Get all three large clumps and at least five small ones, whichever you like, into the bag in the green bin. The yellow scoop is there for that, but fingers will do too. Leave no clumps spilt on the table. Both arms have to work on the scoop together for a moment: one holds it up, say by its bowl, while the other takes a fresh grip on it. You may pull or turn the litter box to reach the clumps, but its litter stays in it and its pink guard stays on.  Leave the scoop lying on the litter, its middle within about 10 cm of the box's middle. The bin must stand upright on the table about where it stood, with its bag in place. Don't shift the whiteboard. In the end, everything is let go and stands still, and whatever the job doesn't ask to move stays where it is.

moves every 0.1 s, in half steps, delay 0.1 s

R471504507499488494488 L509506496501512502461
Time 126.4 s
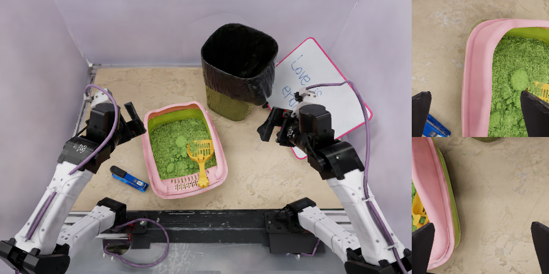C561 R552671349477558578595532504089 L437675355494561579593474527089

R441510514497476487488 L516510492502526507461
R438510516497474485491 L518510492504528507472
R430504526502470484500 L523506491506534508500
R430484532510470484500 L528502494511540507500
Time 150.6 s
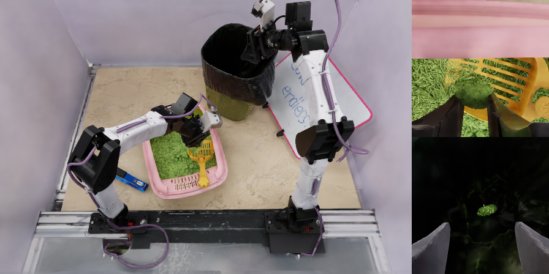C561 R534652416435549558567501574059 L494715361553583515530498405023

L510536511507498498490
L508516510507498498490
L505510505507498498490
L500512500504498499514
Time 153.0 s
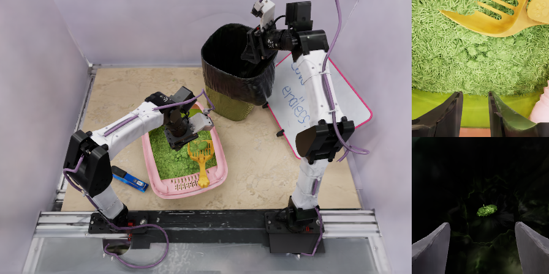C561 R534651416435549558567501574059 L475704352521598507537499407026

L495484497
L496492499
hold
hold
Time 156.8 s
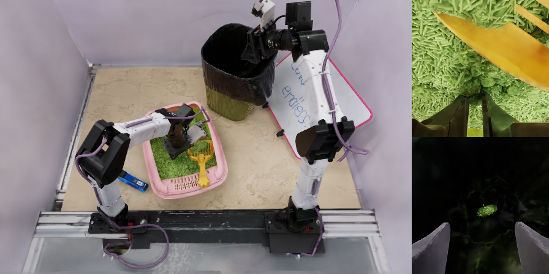C561 R534651416435548558567501574059 L469728353508600505550501413013

L550420506509514480490
L569422504513520470490
L583420504517526463490
L607404518524530452490
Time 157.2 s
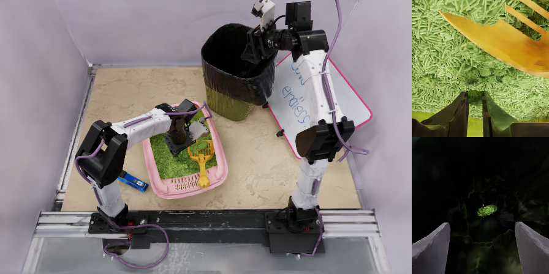C561 R534651416435548558567501574059 L471723353510599505549499413013

L627392529528534443490
L591414524523524456490
L551446512515516473490
L522466503510510486490
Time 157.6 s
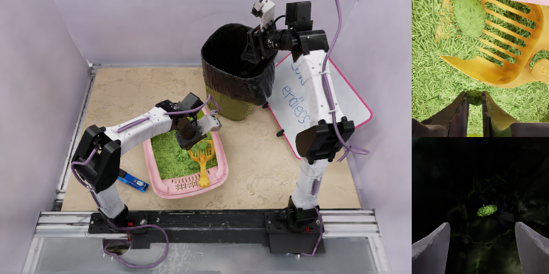C561 R534651416435548558567501574059 L486714356530595511539499408013

L514470501509508490490
L512472501508508492490
L512472501508508492490
L510472500508506492490
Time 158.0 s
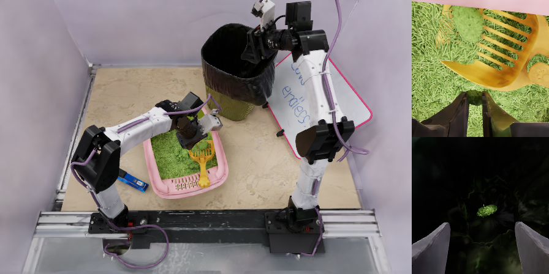C561 R534651416435548558567501574059 L487713356532594512537499407013

L508478502506504493490
L503488503
hold
L500504502
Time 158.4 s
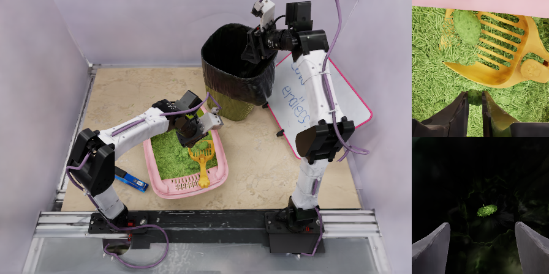C561 R534651416435548558567501574059 L488709356536592514535500406013

L500504502
L500504502
L500504502
L500504502
L500504502
L500504502
L500506500
L498506500
L498506500
L498506500
L498504500
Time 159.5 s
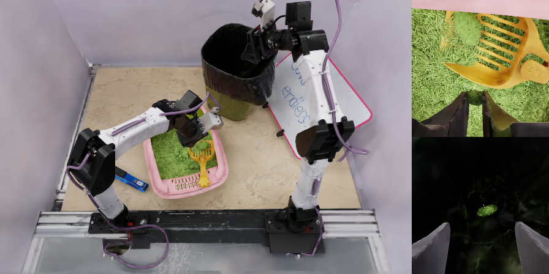C561 R534651416435548558567501574059 L488709356536592514535500406013

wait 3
L512522501
L526544504
L526560504
L520568501
